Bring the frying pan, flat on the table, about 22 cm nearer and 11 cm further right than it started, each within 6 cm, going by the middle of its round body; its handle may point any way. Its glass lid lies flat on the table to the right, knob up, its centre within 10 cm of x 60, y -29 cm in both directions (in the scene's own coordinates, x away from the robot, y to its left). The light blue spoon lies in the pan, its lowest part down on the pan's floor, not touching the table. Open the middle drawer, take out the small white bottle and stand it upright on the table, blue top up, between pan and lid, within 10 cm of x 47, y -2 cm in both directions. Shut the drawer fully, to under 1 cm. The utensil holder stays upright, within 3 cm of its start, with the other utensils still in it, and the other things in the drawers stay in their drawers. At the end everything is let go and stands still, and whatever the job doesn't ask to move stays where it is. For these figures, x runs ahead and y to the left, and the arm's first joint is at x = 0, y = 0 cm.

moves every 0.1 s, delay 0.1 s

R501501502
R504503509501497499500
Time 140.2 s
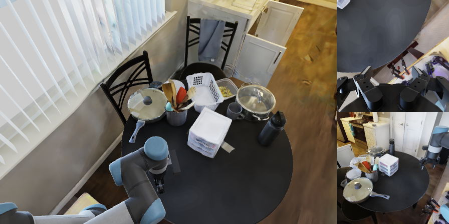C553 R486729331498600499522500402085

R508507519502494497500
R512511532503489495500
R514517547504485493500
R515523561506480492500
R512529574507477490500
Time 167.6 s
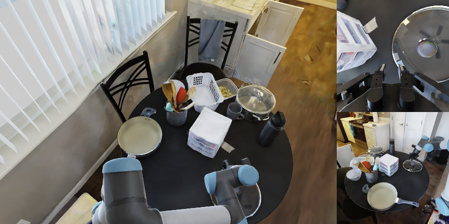C553 R568767354495592539535538414028

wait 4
R497503504502499502500
R489509513506497505500
R476517526512493509500
R462526540519490515500
R448531553526487520500
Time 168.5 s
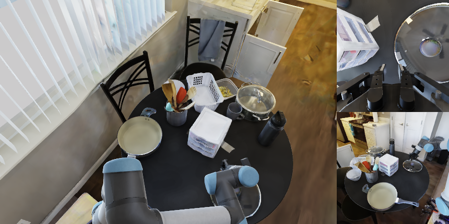C553 R566768356492590542536543417028

R439532563533487523500
R435528568538488525500
R437522568541492525500
R443515564542496525500
R453509557540500523500
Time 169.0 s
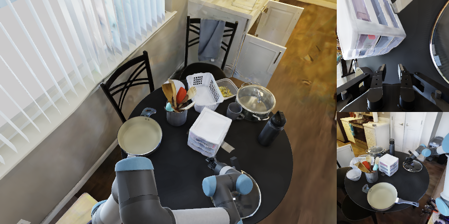C553 R549776373467567567532575441028

R464505548537503520500
R475503537530505517500
R484503527522506512500
R490503517514504508500
R494503510508503505500
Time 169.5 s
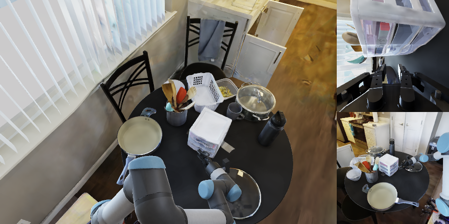C553 R539777387459532585515595471028

R496503505504501503500
R497503503502501502500
R498503502
R498503502
R498503502
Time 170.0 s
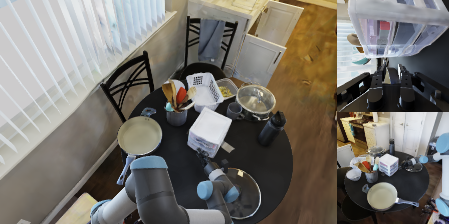C553 R538777388460527588512596476028

R499503501
R499502501
hold
hold
hold
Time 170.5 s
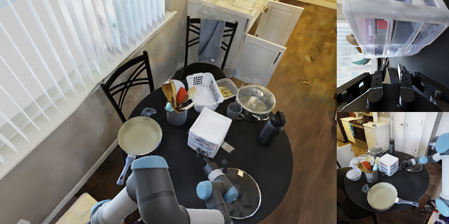C553 R538778389460526588511597476028

hold
R500500505
R499501511
R498501517500499500500
R498501518
R499501520
R500501521
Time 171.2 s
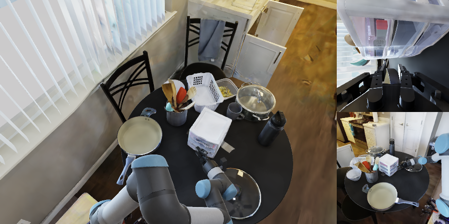C553 R537779392459526587511597476028

R501500517
R502500516
R502499515
R502499511500500500492
R502499508500500500492
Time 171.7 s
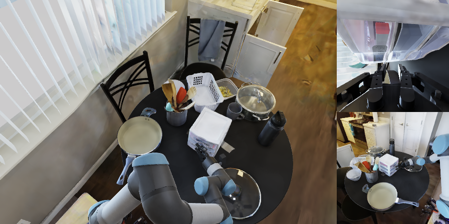C553 R537779397459526587511597476028

R502499505500500500485
R502499502501500500485
R502499501501500499491
R501499501501500499492
hold
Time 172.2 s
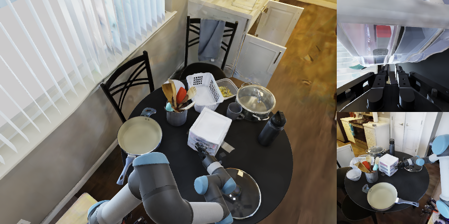C553 R537779399459526587511597477014

R498497498
R498497498
R498497498
R499497498
R499498498
R499498499
R499497499
R499497499500500500493
R499497498500500500493
R499497499500500500487
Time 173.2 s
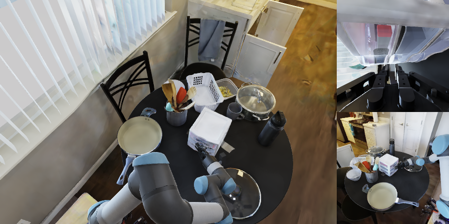C553 R537779399459526588511597477013

R499497499500500500487
R499497499500500500487
R499497499
R499497499
R499497499
R499497499
R499497499
R499497499
R496497494
R493497489
R490497484
R487497480
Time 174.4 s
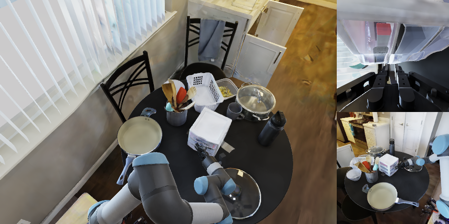C553 R537779398459525588510597477012

R487497479
R486497478
R486497478
R486497478
R486497478
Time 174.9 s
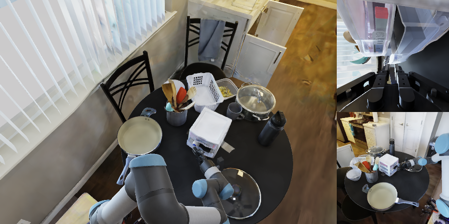C553 R533779392459525588510597477012

R486497478
R486497478
R485497478
R488497481
R488497481
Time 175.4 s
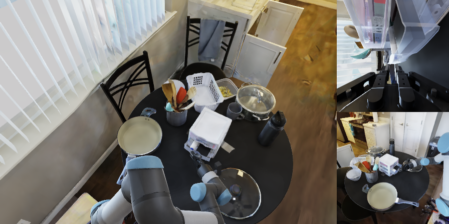C553 R529779386459525588510597477012

R487497481
R487497480
R486497479
R486497478
R485497478
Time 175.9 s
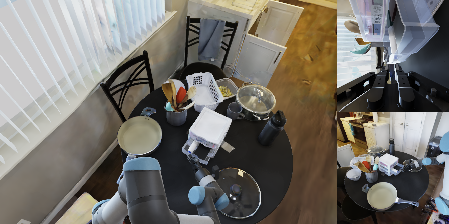C553 R526779380459525588510597477012

R485497477
R488497482
R488497482
R488497482
R487497481
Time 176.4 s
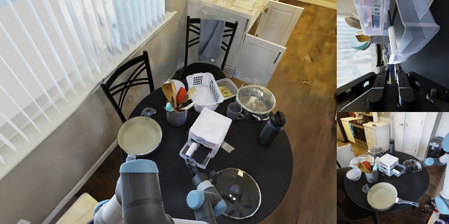C553 R522779374459525588510597477012

R486497479
R489497483
R492497488500500499519
R494497492500500499519
R496497495500500499519
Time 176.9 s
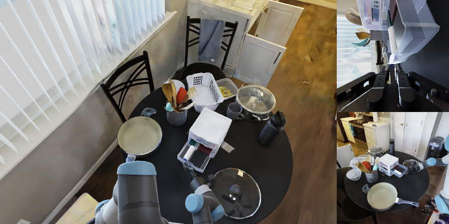C553 R519779369459525588510597477012

R497497497500500499519
R496495493499499497513
R494493488497499495500
R493492484496499494500
R494491484493498487500
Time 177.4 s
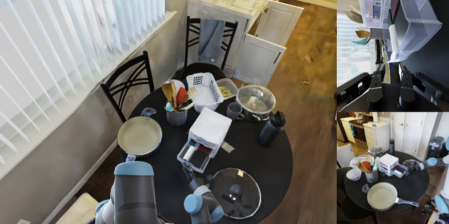C553 R518778368459527587512596476031

R496489486490498482500
R498490492487497477500
R501490497485497473500
R502491501484497471500
R503492504484497470500
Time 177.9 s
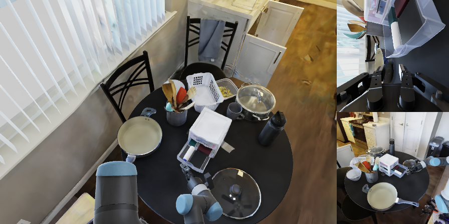C553 R516775364463543582531589467031

R503492506484497470500
R503492506484497470500
R503491508484497470500
R504490509484497470500
R504489512484497470509
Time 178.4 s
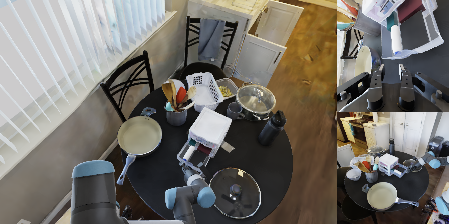C553 R517773366477566572557569455031

R504488514484496470509
R504487517484496470509
R504486519484496470509
R505484521484497470513
R505483523484497470512
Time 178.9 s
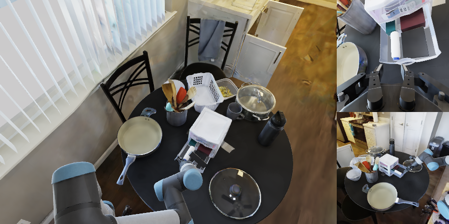C553 R518769370500582557578536448040

R506482524484497470512
R506481524484497470512
R505484519488497477500
R503489513492498484500
R502493509496499491500
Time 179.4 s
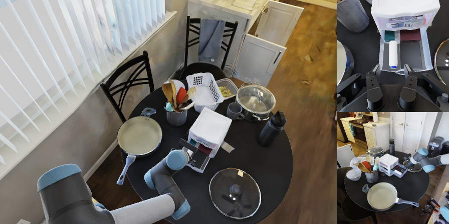C553 R519765376521587545585507448052

R501497505498500495500
R501499503
R501500502
R501501502
hold
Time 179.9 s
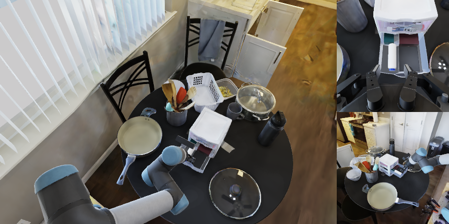C553 R519764377526587542585500448052

hold
hold
hold
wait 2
R503503504500500501492
R505506508501500501492
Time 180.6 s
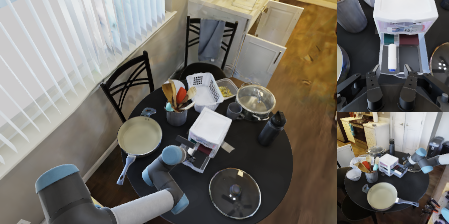C553 R519764378526587542585500448052

R508509512501500501492
R510511515
R508510513
R508511514501500501487
R508511515501501501487
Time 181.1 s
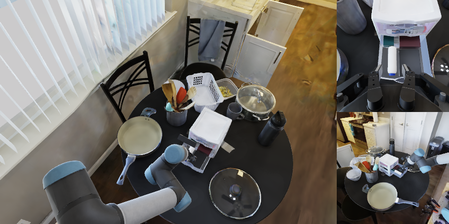C553 R522767381525587543585501448044

R509512516501501502487
R510513517
R509511515
R508512515
R508514514
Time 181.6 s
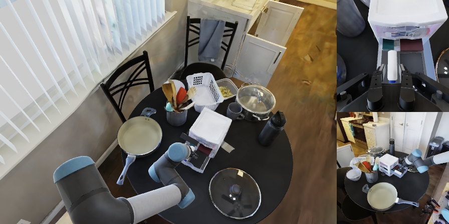C553 R524770385524587544585503447031

R508516514501500501500
R507514512
R505516509
R503517506
R501518504
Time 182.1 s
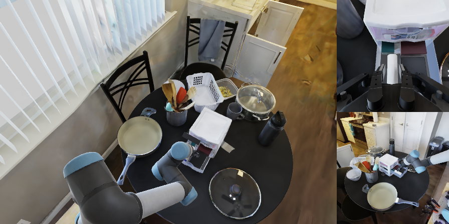C553 R527774389524587544585504447031

R500519503
R500518501
R499516501
R499515500
R498514500
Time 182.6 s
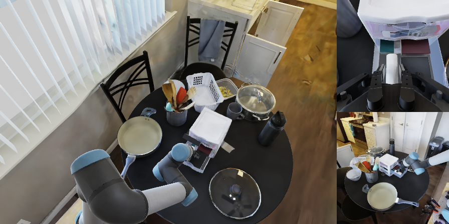C553 R527779390524586545585504447031

R498511499
R498508499
R498506499499500500469
R497506499499500501469
R497506498499500501469
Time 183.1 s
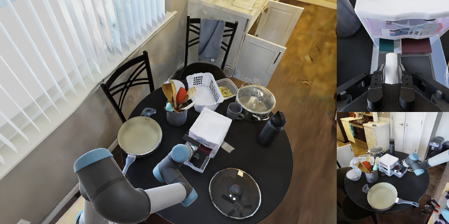C553 R528781390524586545585504447031

R497506498
R497490498499500501474
R497477499499500501474
R497462499499500502475
R498450499
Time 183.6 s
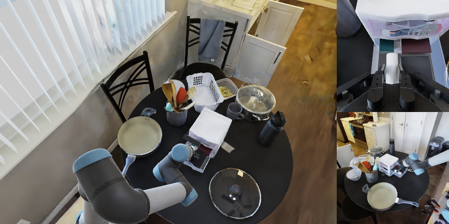C553 R527779390524586545585504447025

R494447487496504507490
R489448475493508513490
R484452463491511518490
R481456454489514522490
R478458449488515524490
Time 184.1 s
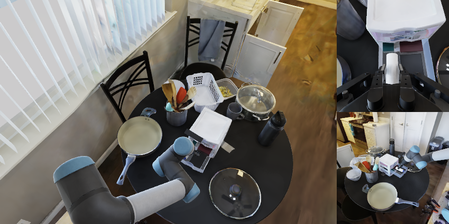C553 R525765385517590539581509443025

R477460446487516526490
R477461446487515526490
R477463447487515525490
R483471460491511519490
R488479473494508512490
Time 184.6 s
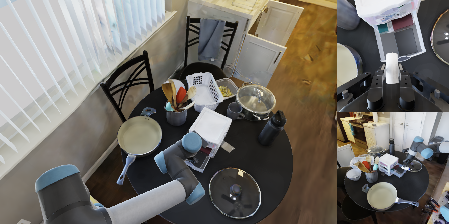C553 R519755370498597525567520429025

R493487484497505507490
R497492492498502503490
R499495496
R499496498
R500497498
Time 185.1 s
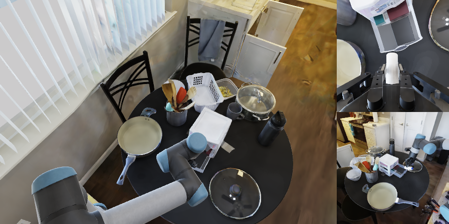C553 R516751365490597521562523425025

R500498499
hold
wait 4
R500507498499502503490
R500525491495508513490
R498548481489515526490
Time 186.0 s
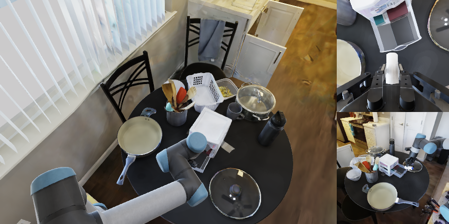C553 R517750365490597521561522424025

R493570469482524541490
R487585458475532553490
R480588452470537562490
R475582450467539567490
R473568453466538566490
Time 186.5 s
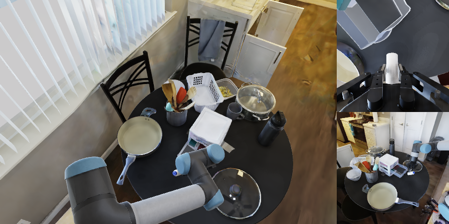C553 R514770355455589510530526408025

R475552460469533559490
R480535470476525546490
R487521481484517531490
R492512489490510519490
R496506495495505510490
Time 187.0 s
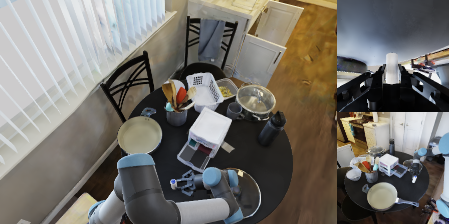C553 R508786344416554510489502401025

R498504497497502505490
R499502499498501503490
R499502499
hold
hold
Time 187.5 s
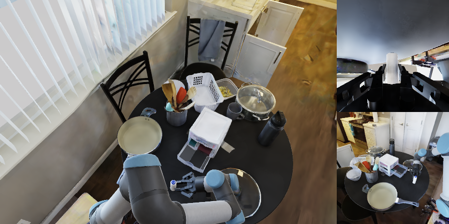C553 R507786343414550510487499401025

hold
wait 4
R500505501
R500511501
R500512501
R500515500
